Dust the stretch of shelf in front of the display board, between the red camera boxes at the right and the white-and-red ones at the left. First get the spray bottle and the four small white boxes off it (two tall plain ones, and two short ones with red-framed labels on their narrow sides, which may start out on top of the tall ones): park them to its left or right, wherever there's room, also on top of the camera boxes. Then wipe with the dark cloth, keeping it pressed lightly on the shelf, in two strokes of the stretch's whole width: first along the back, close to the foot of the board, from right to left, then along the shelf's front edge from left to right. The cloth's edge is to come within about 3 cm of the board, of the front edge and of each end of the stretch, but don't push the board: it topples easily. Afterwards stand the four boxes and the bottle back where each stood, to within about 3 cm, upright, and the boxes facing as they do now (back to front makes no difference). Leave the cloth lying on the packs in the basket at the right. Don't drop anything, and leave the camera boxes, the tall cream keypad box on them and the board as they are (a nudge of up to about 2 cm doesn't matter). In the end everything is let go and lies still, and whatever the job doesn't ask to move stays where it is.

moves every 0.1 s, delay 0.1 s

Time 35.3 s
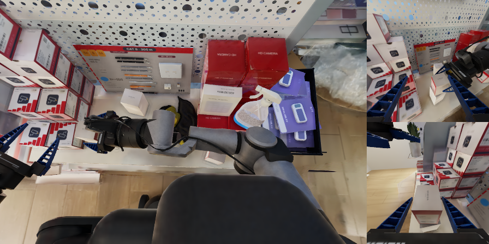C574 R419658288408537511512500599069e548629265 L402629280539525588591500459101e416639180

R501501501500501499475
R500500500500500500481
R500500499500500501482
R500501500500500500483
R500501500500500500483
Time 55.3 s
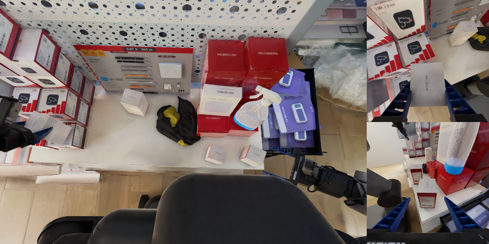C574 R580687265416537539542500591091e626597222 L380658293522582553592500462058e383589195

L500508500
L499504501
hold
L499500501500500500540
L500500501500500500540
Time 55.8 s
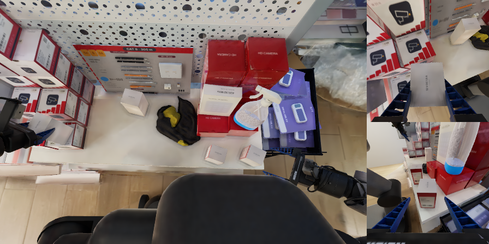C574 R580687265416537539542500591091e626597222 L380661293522582553593500462063e383590196

L500500500500500500530
L500500500500500500511
hold
hold
hold
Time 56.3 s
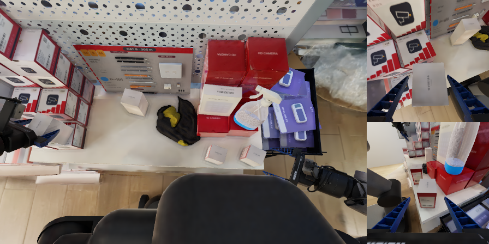C574 R580687265416537539542500591091e626597222 L380661293522582553593500462098e383590196

hold
L499496497
L498491494
L497489492
L497489492
L497490492
L497490492
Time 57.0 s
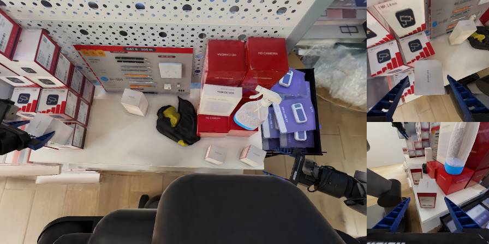C574 R580687265416537539542500591091e626597222 L379656290522582553592500462098e383590193

L497489492
L497489492
L497489492
L497489492
L498494495
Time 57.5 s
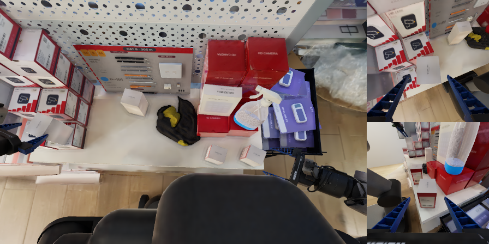C574 R580687265416537539542500591091e626597222 L378651287522582553592500462098e384589190

L499499498
hold
hold
L502500501501501501500e500504499
L507499506504504503500e502514497
L514497515509508506500e503529496
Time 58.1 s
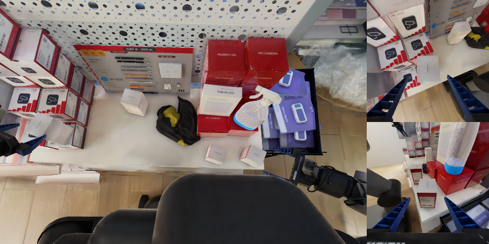C574 R580687265416537539542500591091e626597222 L378650286521581554592502461098e385592189

L522494525514510509500e506543498
L529488534518511511500e508552504
L534480541520511511500e511555512
L535474543521510511500e512554519
L533470540520508510500e513548522
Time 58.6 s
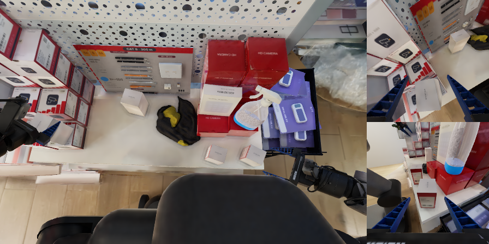C574 R580687265416537539542500591091e626597222 L390644301518567571581531450098e389613191

L528471532517505507500e512537521
L519479520511503504500e508522515
L508492508504501502500e504509507
L501498502
hold
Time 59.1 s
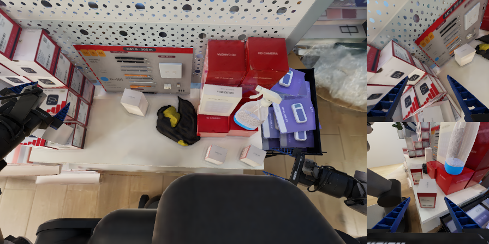C574 R580687265416537539542500591091e626597222 L400635312518554582574548453098e394627198

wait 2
L501505500500499499500e502503500
L504517501498497496500e507510500
L510534501496494492500e513518501
L518546502494492490500e520525501
L529553503493491488500e525529502
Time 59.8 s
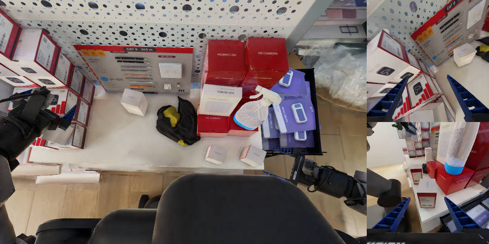C574 R580687265416537539542500591091e626597222 L402645312516556581580540457098e398632198

L541554505494491486500e531531504
L552550506495492485500e536532504
L560541508496493485500e538530506
L563530509498494486500e538526507
L562519509500495487500e536521506
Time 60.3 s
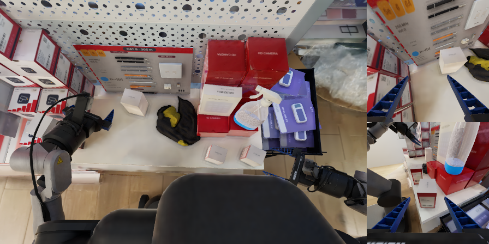C574 R580687265416537539542500591091e626597222 L425670315517560578594515468098e414647200

L556510508500496489500e532516506
L544504507501498492500e525512506
L527500504501499495500e515507504
L511500501e506502501
L503500501
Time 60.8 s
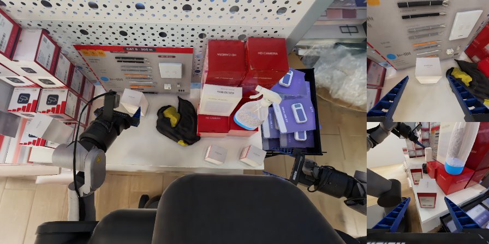C574 R580687265416537539542500591091e626597222 L446674317521557579597500474098e427654202

hold
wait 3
L501504503
L501508506
L502509508e491498505
L502509508e488497505
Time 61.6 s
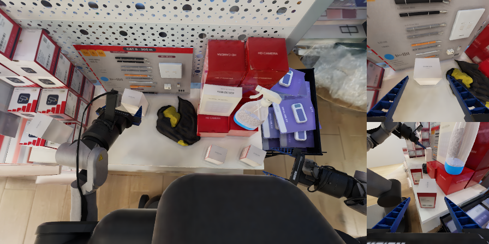C574 R580687265416537539542500591091e626597222 L447676319521557579597500474098e427654203

L502509508
L502509508
L502508509
L502508509e494499507
L502508509e492498508
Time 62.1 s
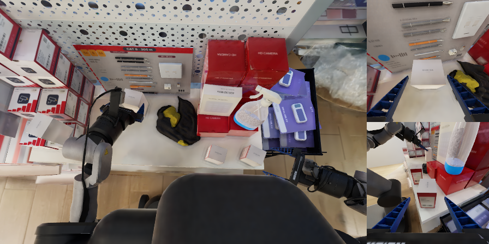C574 R580687265416537539542500591091e626597222 L448681324521557579597499474098e425654206

L502507508
L502504505
L501504506
L501505507
L502504506
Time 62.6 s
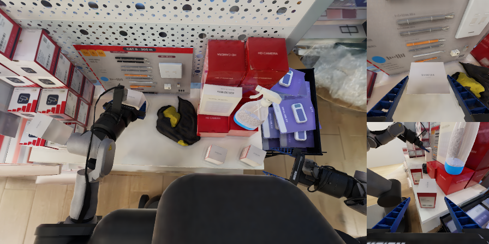C574 R580687265416537539542500591091e626597222 L449683327521557579597500474098e424654209

L501502503e494498503
Le493497501
L499500500500500501460
L500500500500500500460
L500500500500500500468
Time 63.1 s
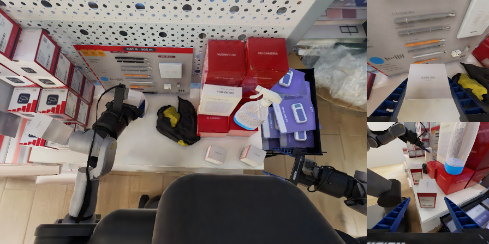C574 R580687265416537539542500591091e626597222 L449684328521557579597500474078e423653210

L500500500500500500481
L500500500500500500483
L500500500500500500483
L500500500500500500483
L500495500
L500490500
L500486501
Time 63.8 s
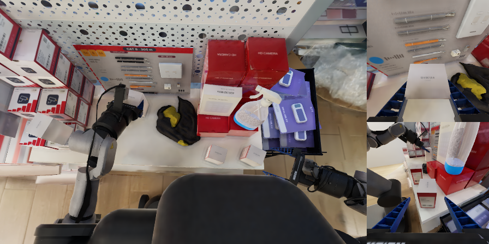C574 R580687265416537539542500591091e626597222 L450683328521558579597500474070e423653210

L499485501
L499486501
L499486501
L500491501
L500495502
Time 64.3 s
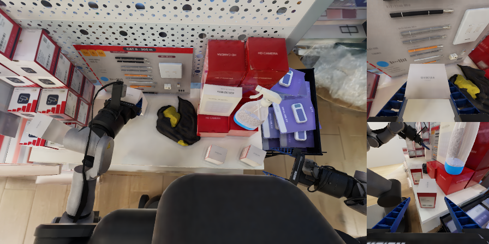C574 R580687265416537539542500591091e626597222 L449677328521558579597500474070e422653212

L500498501
hold
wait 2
L493497499500499500490e497498500
L477493497498496499490e489495498
L457487493497493497490e478489496
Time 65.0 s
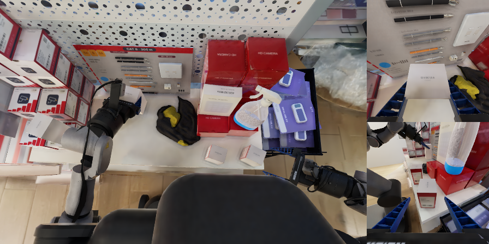C574 R580687265416537539542500591091e626597222 L447676328520558579597499475070e420652212

L441477489497491497490e470483493
L434466485496490497490e465477492
L437454483497491497490e463472493
L445445482499493498490e463468492
L457442480500495498490e467467491
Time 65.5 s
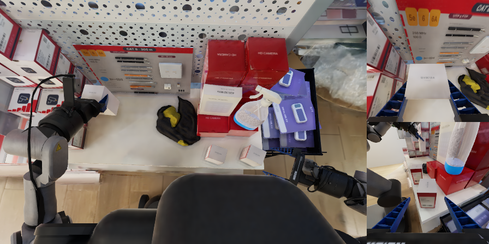C574 R580687265416537539542500591091e626597222 L417656321513562578599490491070e403640209

L469443480e471467493
L480449482e477470495
L489461486e483477496
L495477491e491486497
L498492496e497494498
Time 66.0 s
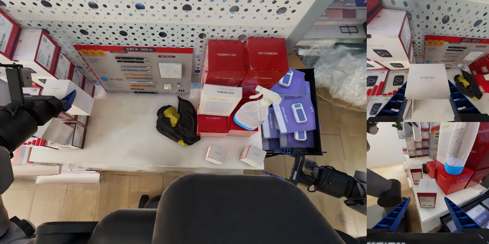C574 R580687265416537539542500591091e626597222 L408634313512561578599489493070e392628207

L499500498
hold
hold
hold
L492500502500500501490e499499500
L472499509502500503490e498496501
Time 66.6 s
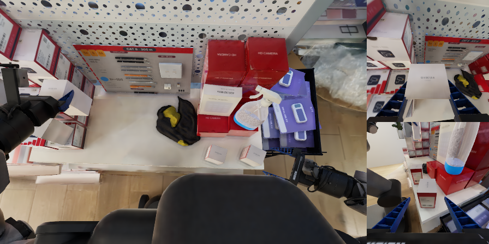C574 R580687265416537539542500591091e626597222 L407633313512561578599490493070e391626207

L449497515503499505490e496494503
L437497514503497505490e495492504
L441496511504497505490e495493504
L459498506503498504490e497495502
L483499503e498497502
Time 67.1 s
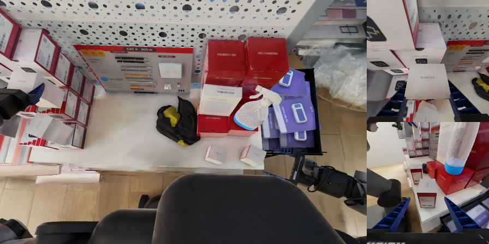C574 R580687265416537539542500591091e626597222 L382632319505558582600499495070e389624208

L497499501
hold
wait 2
L500504501
L500509501
L500513500
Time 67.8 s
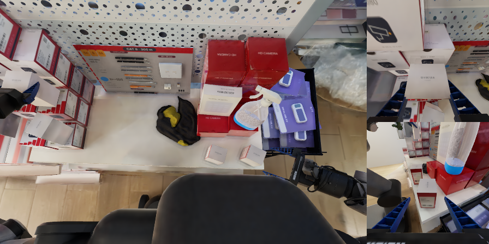C574 R580687265416537539542500591091e626597222 L380633320504557582600500495070e389623208

L499513499e501500494
L499512499e500499493
L499511498
L500506499
L499504499
